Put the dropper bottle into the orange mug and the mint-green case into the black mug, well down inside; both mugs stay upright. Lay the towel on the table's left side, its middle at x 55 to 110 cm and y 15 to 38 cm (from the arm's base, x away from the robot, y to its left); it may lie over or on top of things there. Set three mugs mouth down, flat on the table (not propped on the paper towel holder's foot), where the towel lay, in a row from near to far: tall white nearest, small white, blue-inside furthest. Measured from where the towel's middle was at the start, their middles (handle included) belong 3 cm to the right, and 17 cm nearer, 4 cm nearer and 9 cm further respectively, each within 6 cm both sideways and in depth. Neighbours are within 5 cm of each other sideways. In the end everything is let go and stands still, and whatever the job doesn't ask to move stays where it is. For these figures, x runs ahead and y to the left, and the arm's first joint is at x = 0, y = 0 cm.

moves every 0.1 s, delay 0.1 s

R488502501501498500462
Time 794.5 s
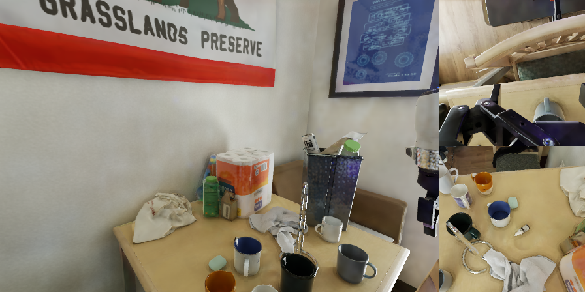C512 R638574371523597501414521454087e664467266

R476504502501495500462
R455507504502492499465
R440511507503491499474
R428513510502490500484
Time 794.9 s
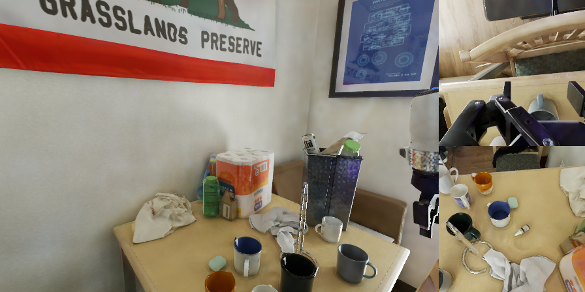C512 R632574372523597504417522449061e664467268

R423514514501491500493
R422514518501491500500
R421514521500491500500
R421515524500492501500
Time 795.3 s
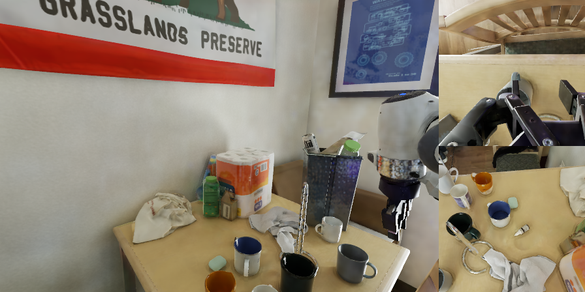C512 R611578374524597510423525441049e658464278

R421516526500492501500
R421517528499492501500
R422517530499492501500
R422518533500492501500
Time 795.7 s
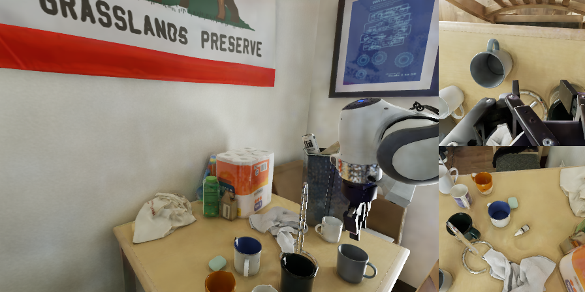C512 R590582380522597513430525433049e647463292

R423518536500492501500
R425519539501492501500
R426519542501491501500
R428520545501491501500
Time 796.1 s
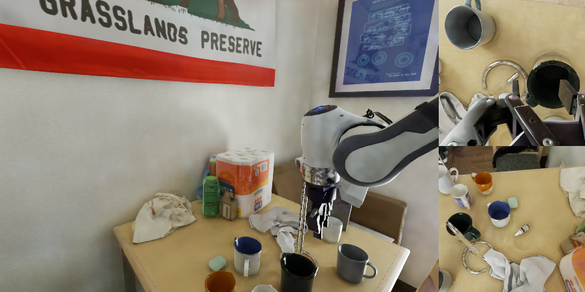C512 R569586387519597515436524427049e635467306

R428520547501491501500
R430521550501490501500
R431522552501489501500
R435523554500489501500
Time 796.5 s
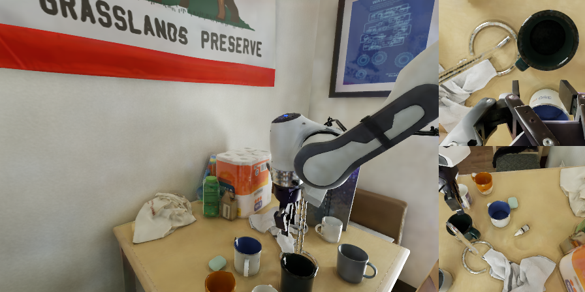C512 R550592399516597517441523422049e623475319

R437524556500489501500
R441525560500489501500
R444526562500490501500
R449528564499490501500
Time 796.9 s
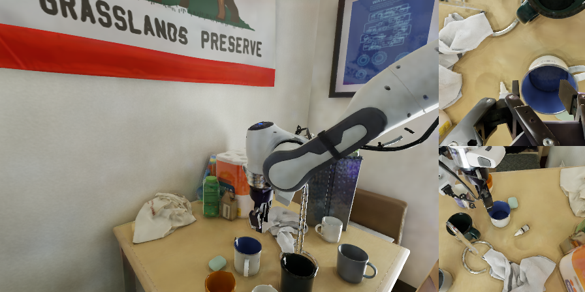C512 R534599413511598519449522417049e612488332

R453530566499490501500
R461532563499491501500
R467534560499492502500
R477534550499494502500
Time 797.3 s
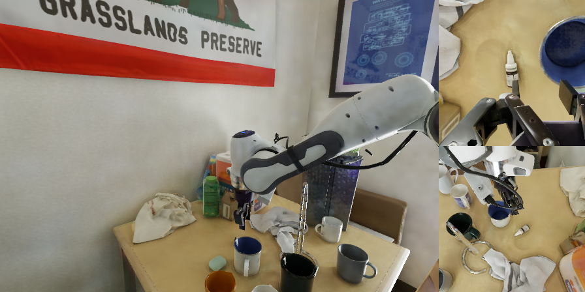C512 R522609431508598519457521412049e603508343

R483533541498496502500
R488522527498497501500
R490510516
R491500508
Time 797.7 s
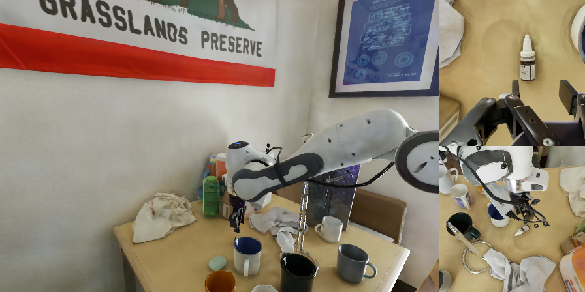C512 R520619440507598519459521411049e600522348

R492494504
R494493501
R495494500
R496497500
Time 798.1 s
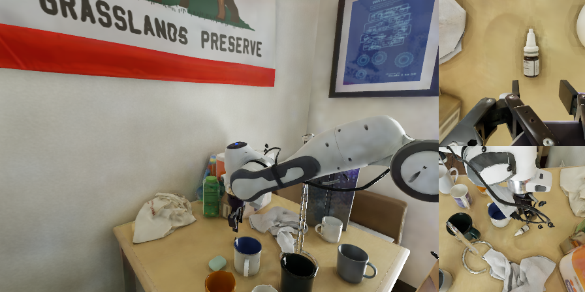C512 R519618441507598519460520411049e599526348

R498500500
R499502500
R500502499
hold
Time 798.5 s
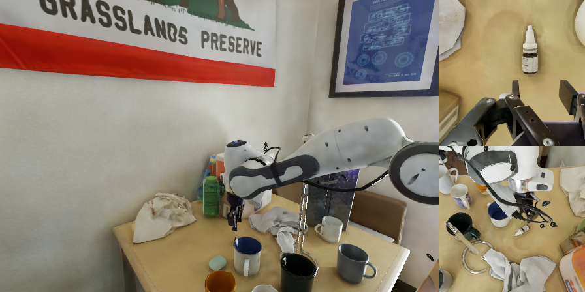C512 R518617441506598518460519410049e599527349

hold
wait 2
R502507503499501502500
R505516507497501503500
R505527509497501503500
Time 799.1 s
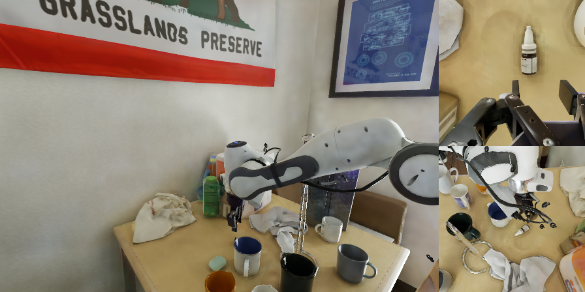C512 R518618441506598517460518410049e599528349

R505537511497501503500
R502539511499501503500
R499537510
R496531509
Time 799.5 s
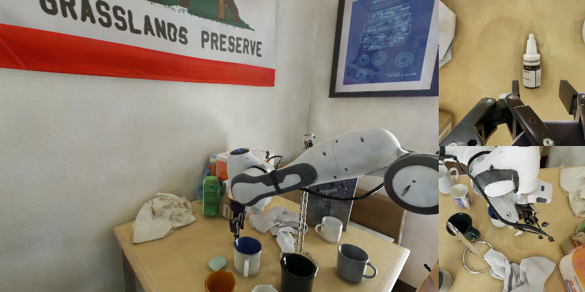C512 R520627442505599514459515410049e599533350

R496525509
R495519509
R495516509
R495510507
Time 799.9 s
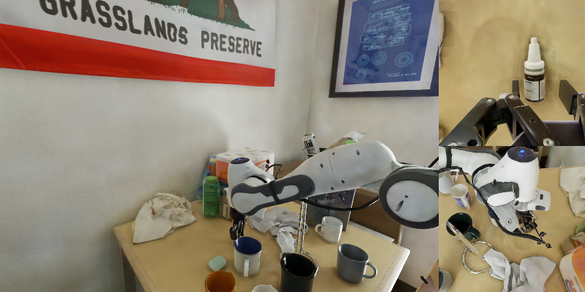C512 R521635443505599513458514410049e599540351

R495506506
R495503504
R496501504
R496501503
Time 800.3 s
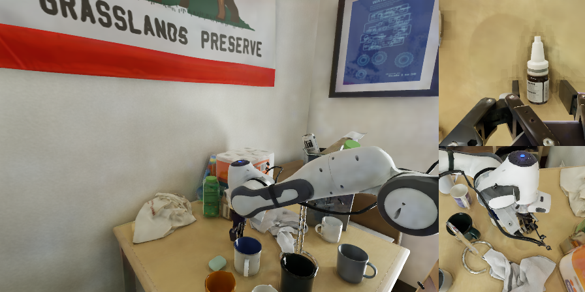C512 R520636444504599514458514410049e599543351

R497501503
R497502502
R498502502
R499502501
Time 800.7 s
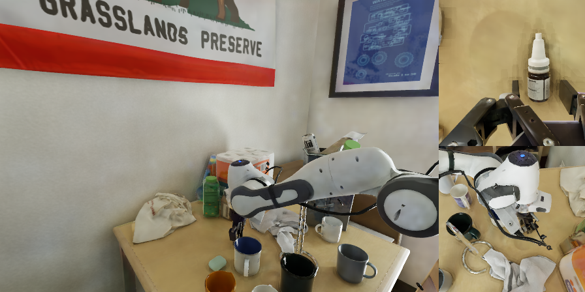C512 R520637445503599514458514410049e598544351

hold
hold
hold
hold
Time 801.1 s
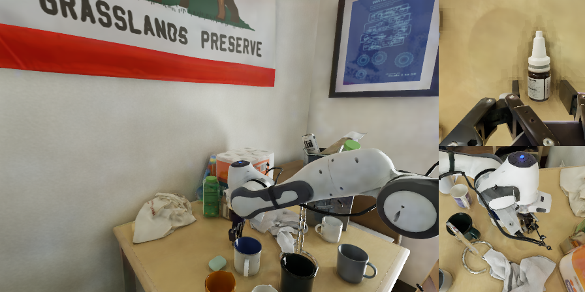C512 R519637445503599515458515410049e598544351

hold
R501499500499500500460
R501499500499500500460
R501499500499500500460
R501499500500500499462
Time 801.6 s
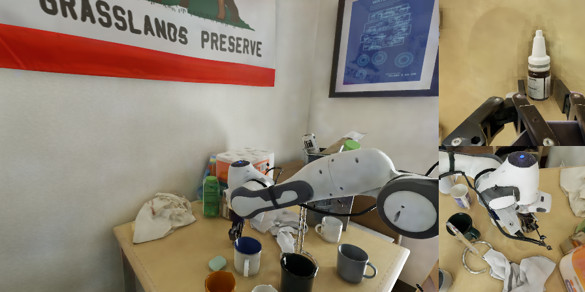C512 R519637445503599515458515410033e598544351

R502500500500500499472
R502500499499500499476
R502500499499500499476
R501500500500500499476
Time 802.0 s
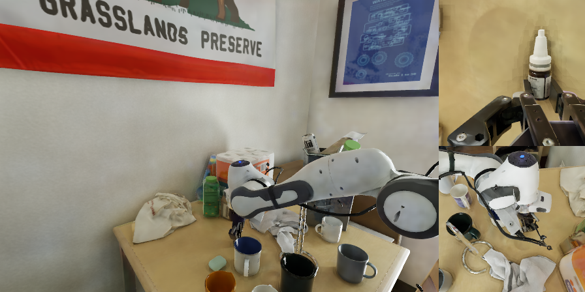C512 R519637445503599515458514410024e598545351

hold
hold
hold
hold
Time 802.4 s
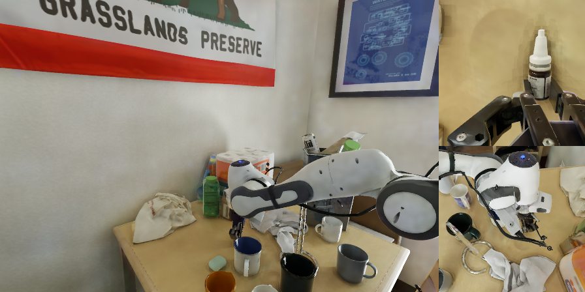C512 R520637445503599514458514410024e598545351

hold
hold
hold
hold
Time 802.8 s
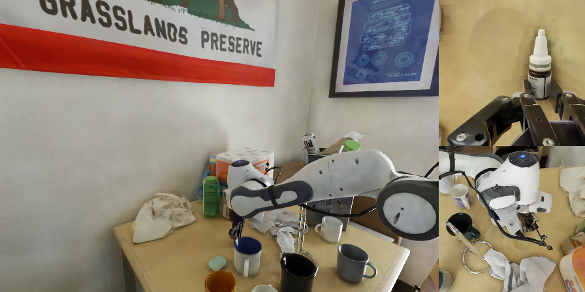C512 R519637445503599514458514410024e598545351

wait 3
R501488500
R501475500
R501455499500500501490
R501437496
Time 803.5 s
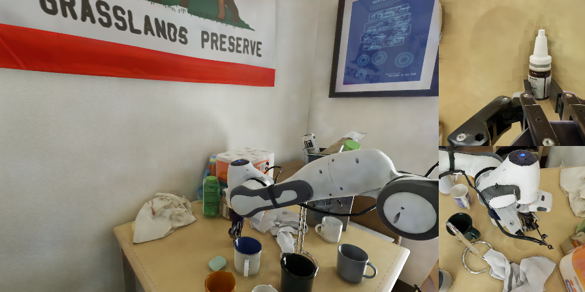C512 R519635446503599515458515410024e598543351

R500428483499498503490
R500425471498497505490
R498432455498495509490
R498440443498494512490
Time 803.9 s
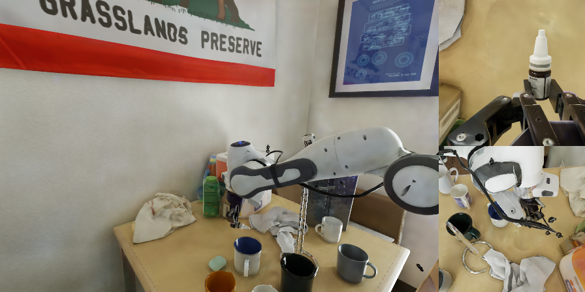C512 R515616445498598518460515410024e600530350

R499452430499493515490
R503463419498492516490
R507479407498491517490
R512493399498490516490
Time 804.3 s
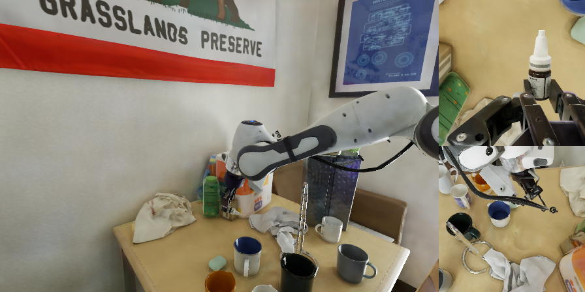C512 R505595436477595521463511408024e607507346

R514502395498490517490
R514503397499490518490
R510496405501491520490
R508489412503491521490
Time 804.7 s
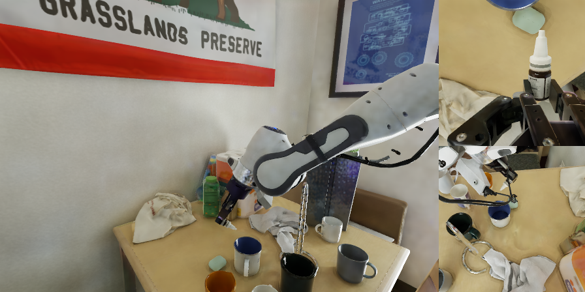C512 R499594410456588515471502404024e616493341

R507489418504492520490
R505492422504492520490
R505500433504492517490
R504505442503493515490
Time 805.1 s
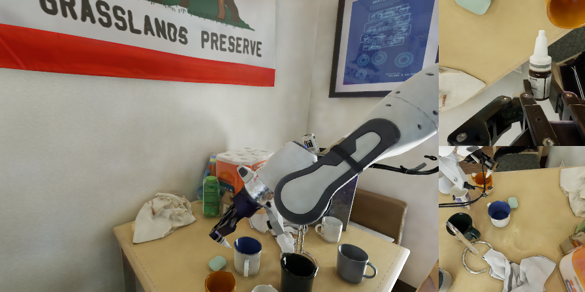C512 R495591387436576512480498402024e623489341

R504515460502495510490
R503521473501496507490
R503516485501497504490
R503508490502498503490
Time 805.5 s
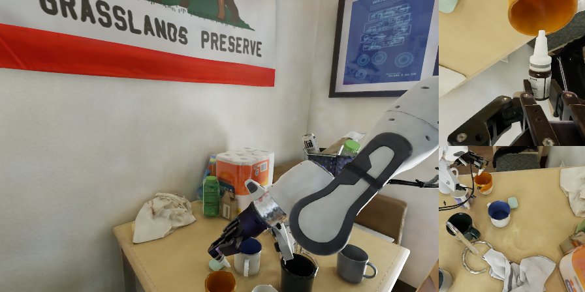C512 R495596376429570509484497401024e625491344

R503501493502499503490
R503497495502499502490
R503496495502499502490
R504496495502499502490
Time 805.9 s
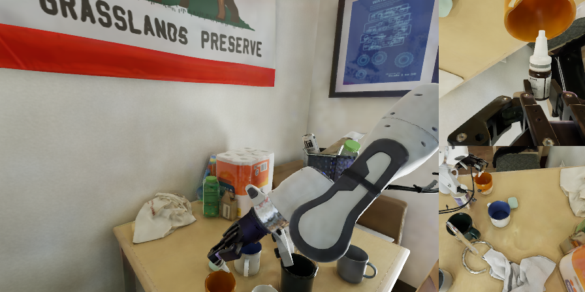C512 R495598376428569509485497401024e625493346

R504497494
R505499495
R504500496
R503499498
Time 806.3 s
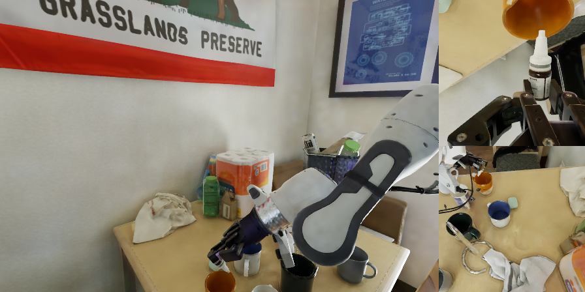C512 R495597375427568509486498401024e625493346

R502499500
hold
hold
hold
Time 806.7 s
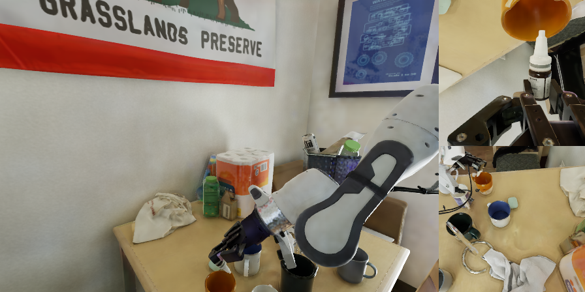C512 R496597374427568509486498401024e626493347

hold
R500506499500496499490
R500514498499493499490
R501526498499492499490
R500536499498493500490
R497541500498495500490
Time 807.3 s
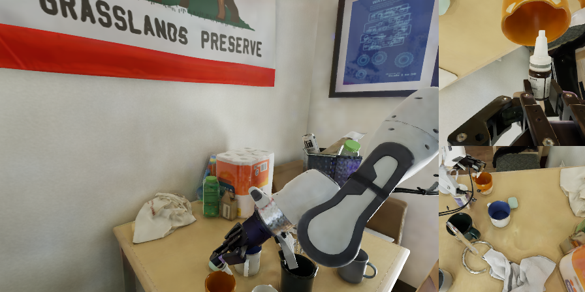C512 R497601374427568506491499400024e627496349

R494542501498497501490
R492537503
R491533505
R491529505
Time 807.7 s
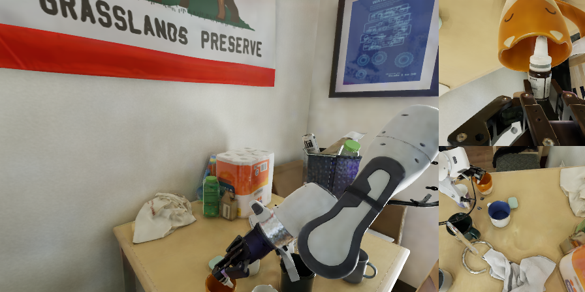C512 R498609373427568502494497400024e627502354

R491526505
R491520504
R492514504
R492510504
